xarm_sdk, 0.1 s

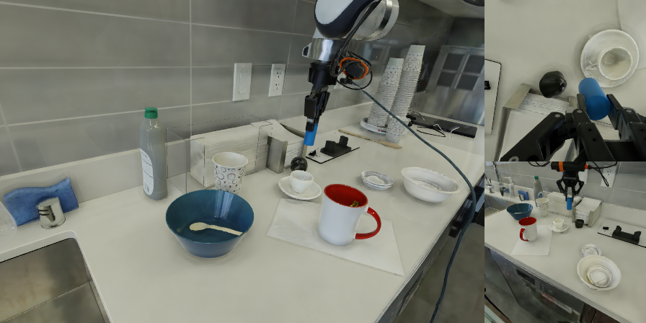R 619 -107 184, 1 1 -100, -29 96 1, 29. Camera 220 506 393, 67 -61 -43, -64 -76 8
arm.set_servo_cartesian([618.9, -107.3, 183.5, 179.6, 0.6, -162.9])
arm.set_gripper_position(284)

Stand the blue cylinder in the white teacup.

arm.set_servo_cartesian([587.5, -66.6, 201.3, 180.0, -0.2, -164.3])
arm.set_gripper_position(0)
